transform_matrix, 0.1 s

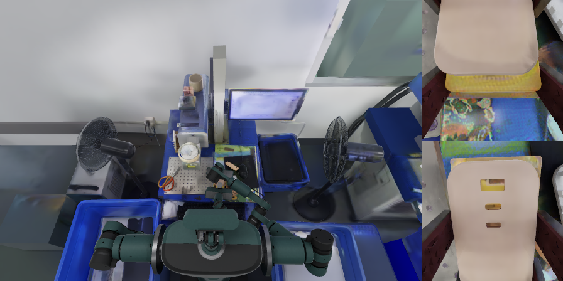R 462 -38 166, 18 -2 -98, -13 -99 0, 52. L 410 -37 149, 64 -5 -77, -9 -100 -1, 54. Camera -126 -17 1490, 55 2 -83, 1 -100 -2
right matrix: 0.976 -0.127 0.176 0.462 -0.126 -0.992 -0.019 -0.038 0.177 -0.003 -0.984 0.166; gripper: 0.052
left matrix: 0.765 -0.091 0.637 0.410 -0.076 -0.996 -0.051 -0.037 0.639 -0.009 -0.769 0.149; gripper: 0.054

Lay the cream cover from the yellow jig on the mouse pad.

right matrix: 0.980 -0.116 0.161 0.469 -0.116 -0.993 -0.010 -0.054 0.161 -0.009 -0.987 0.194; gripper: 0.011
left matrix: 0.765 -0.090 0.637 0.410 -0.075 -0.996 -0.051 -0.037 0.639 -0.008 -0.769 0.149; gripper: 0.014
